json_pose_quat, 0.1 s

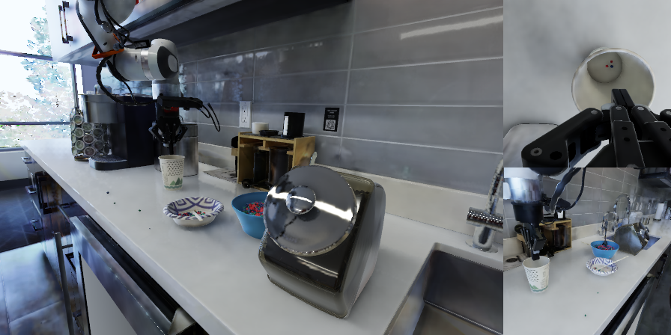R 630 214 134, 1 -2 -100, -94 35 -2, 4. Camera -6 -442 280, 86 46 -22, 48 -88 3
{"arm": {"position": [0.630, 0.214, 0.134], "rotation": [0.002, 0.570, -0.822, 0.013], "gripper": 0.004}}

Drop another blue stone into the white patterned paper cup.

{"arm": {"position": [0.630, 0.211, 0.133], "rotation": [0.002, 0.578, -0.816, 0.000], "gripper": 0.000}}
